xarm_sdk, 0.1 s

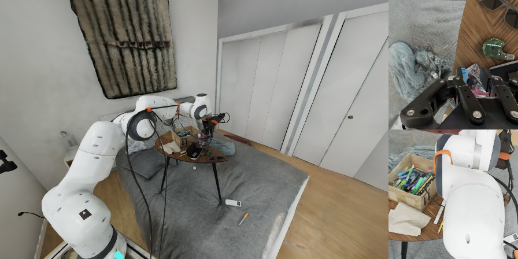R 787 -204 159, 30 -11 -95, -89 34 -32, 33. Camera -80 -462 614, 83 38 -41, 41 -91 -1
arm.set_servo_cartesian([786.7, -203.5, 159.2, -161.2, 0.4, -110.6])
arm.set_gripper_position(316)

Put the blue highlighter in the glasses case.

arm.set_servo_cartesian([793.3, -205.7, 157.5, -162.7, -0.9, -110.8])
arm.set_gripper_position(326)
